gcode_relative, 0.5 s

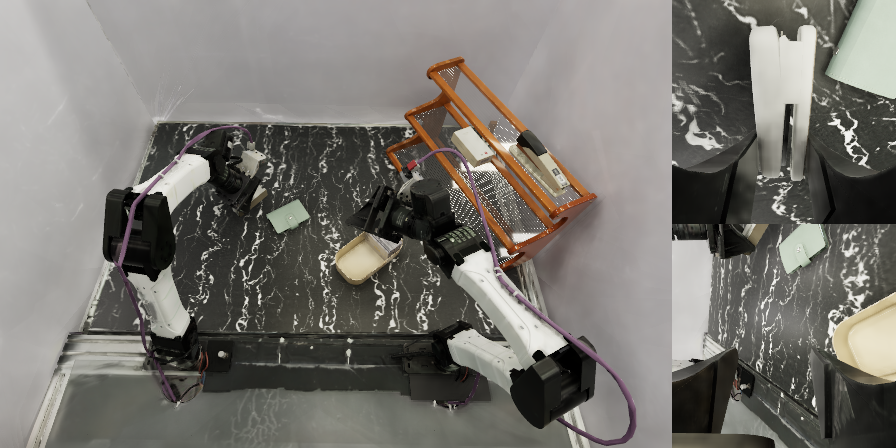R 247 -97 218, 59 65 -48, 15 -67 -72, 60. L 391 219 64, 28 -29 -92, -61 -79 6, 33. Camera -179 -40 931, 51 0 -86, 1 -100 1

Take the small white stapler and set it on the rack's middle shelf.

T1 G91 G1 X23.9 Y17.6 Z-40.0 A16.7 B8.2 C8.6 S59.8
T2 G91 G1 X-19.6 Y-40.0 Z24.4 A-0.4 B-0.1 C-20.7 S28.4
